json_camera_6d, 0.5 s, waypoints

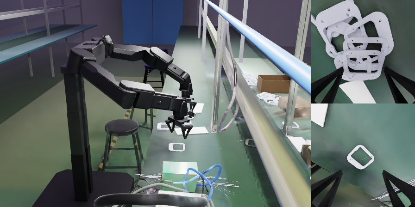R 122 160 1675, 0 94 34, 63 26 -73, 99. L 202 47 2158, -2 98 20, -79 -14 59, 99. Camera 809, 0 -94 -34
{"right": {"position": [0.122, 0.160, 1.675], "rotation": [0.773, -0.219, 0.595, 0.634, 0.263, -0.727], "gripper": 0.099}, "left": {"position": [0.202, 0.047, 2.158], "rotation": [-0.607, 0.151, -0.780, -0.794, -0.138, 0.592], "gripper": 0.099}}

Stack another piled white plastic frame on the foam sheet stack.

{"right": {"position": [0.121, 0.161, 1.676], "rotation": [0.774, -0.216, 0.595, 0.633, 0.273, -0.725], "gripper": 0.100}, "left": {"position": [0.203, 0.049, 2.158], "rotation": [-0.607, 0.152, -0.780, -0.795, -0.136, 0.591], "gripper": 0.081}}
